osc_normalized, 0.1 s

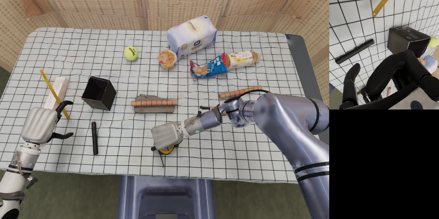R 264 4 35, -24 -6 -97, -25 97 0, 72, tips -10 78 134, -19 140 146, -22 77 84, -37 81 73, -51 82 59. L 333 350 146, 40 -46 -79, 87 -6 48, 101, tips 0 63 143, 11 156 147, 16 79 82, 31 83 70, 47 86 60. Camera 142 7 739, 36 1 -93, 1 -100 -1

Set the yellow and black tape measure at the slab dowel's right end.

[0.004, 0.004, 0.047, 0.000, 0.000, 0.000, 0.45, 0.000, 0.000, 0.000, 0.000, 0.000, 0.000, 0.000, 0.000, 0.000, 0.000, 0.000, 0.000, 0.000, 0.000, 0.000, 0.000, 0.000, 0.000, 0.000, 0.000, 0.000, -1.00, 0.000, 0.000, 0.000, 0.000, 0.000, 0.000, 0.000, 0.000, 0.000, 0.000, 0.000, 0.000, 0.000, 0.000, 0.000]
